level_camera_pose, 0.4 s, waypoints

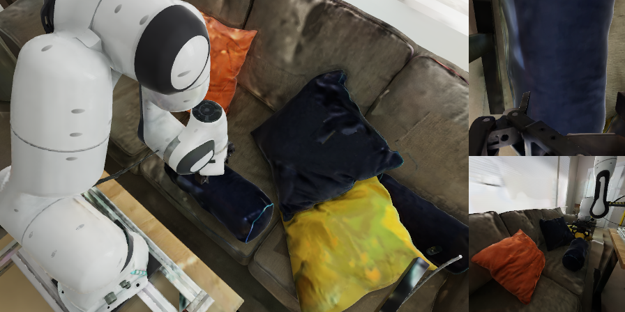R -56 953 421, 0 100 0, 66 -1 75, 88. Camera 1316, 0 89 45, 100 0 0
R486738355500600500566499575088

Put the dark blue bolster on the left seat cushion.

R485757355500600500566500575088
